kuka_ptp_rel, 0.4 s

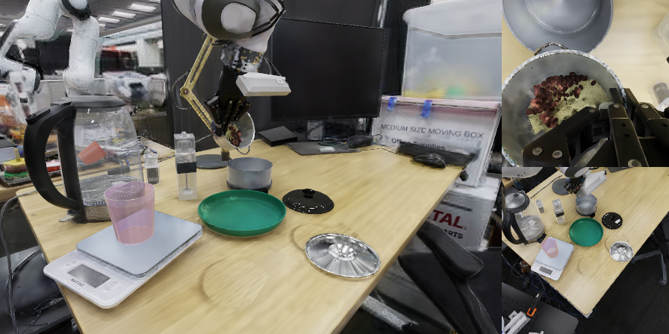R joints -23 39 15 -89 20 126 -96, 713 -54 152, 10 39 -92, -95 30 2, 9. Camera 142 -441 290, 84 44 -32, 47 -88 3

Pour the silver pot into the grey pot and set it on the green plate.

PTP_REL {A1 -6.45, A2 2.84, A3 3.92, A4 0.37, A5 7.34, A6 -1.82, A7 -8.28}
GRIP(0.0)
